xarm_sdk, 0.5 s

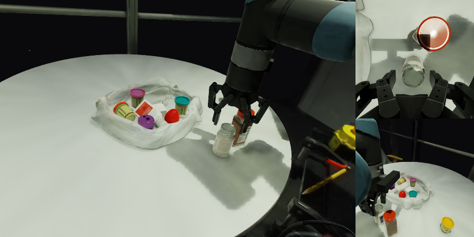R 409 23 95, -1 0 -100, -98 -17 1, 57. Camera 299 457 383, 42 -70 -57, -80 -58 12
arm.set_servo_cartesian([408.8, 22.5, 94.5, 179.7, -0.2, -80.0])
arm.set_gripper_position(572)

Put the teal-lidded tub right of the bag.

arm.set_servo_cartesian([446.4, 9.5, 139.7, 180.0, 0.0, -59.7])
arm.set_gripper_position(633)
